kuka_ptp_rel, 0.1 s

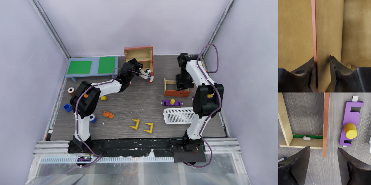R joints 3 106 91 -74 11 96, 349 -276 126, 3 -19 -98, -100 3 -3, 45. L joints -36 117 75 30 -9 81, 515 5 189, 87 -44 -21, -24 -2 -97, 21. Camera -164 -24 929, 51 0 -86, -1 -100 -1

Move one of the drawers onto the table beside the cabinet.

R: PTP_REL {A1 0.04, A2 0.08, A3 0.00, A4 0.06, A5 0.17, A6 0.13}
R: GRIP(45.8)
L: PTP_REL {A1 -0.32, A2 1.79, A3 0.29, A4 2.29, A5 -1.21, A6 1.33}
L: GRIP(0.1)
